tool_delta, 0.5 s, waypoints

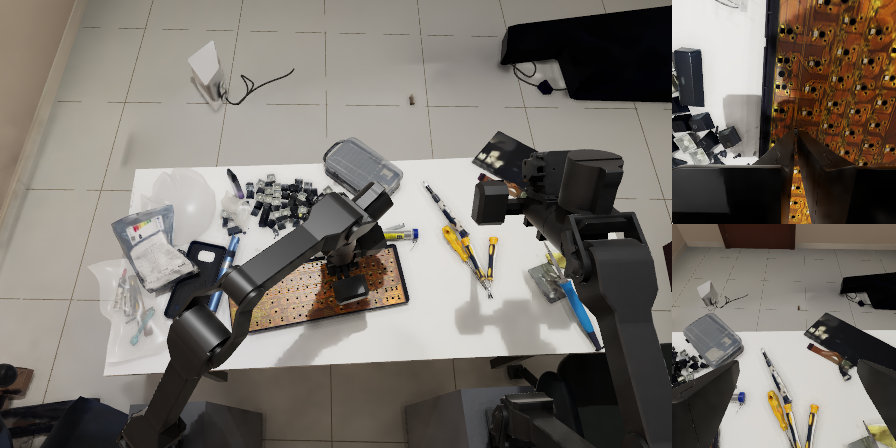R 292 617 351, -5 62 78, 100 1 5, 86. L 10 853 303, 1 100 7, 28 6 -96, 2. Camera 900, 0 91 41, 100 -1 0

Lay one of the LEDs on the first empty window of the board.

R500500500500500500500 L555567504503503511500
